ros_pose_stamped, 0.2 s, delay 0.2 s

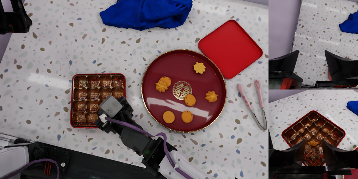R 209 123 78, 49 82 -30, 85 -52 0, 56. L 371 416 219, 68 15 -72, 22 -98 1, 89. Camera 145 19 735, 21 4 -98, 22 -97 1
right_pose: {position: {x: 0.2090, y: 0.1229, z: 0.0783}, orientation: {x: -0.704, y: -0.394, z: -0.514, w: 0.291}}
right_gripper: {position: 0.0557}
left_pose: {position: {x: 0.3706, y: 0.4159, z: 0.2192}, orientation: {x: -0.921, y: -0.102, z: -0.375, w: 0.039}}
left_gripper: {position: 0.0892}

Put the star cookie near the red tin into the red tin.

right_pose: {position: {x: 0.2131, y: 0.1110, z: 0.1152}, orientation: {x: -0.707, y: -0.398, z: -0.509, w: 0.288}}
right_gripper: {position: 0.0566}
left_pose: {position: {x: 0.3704, y: 0.4158, z: 0.2190}, orientation: {x: -0.921, y: -0.102, z: -0.374, w: 0.039}}
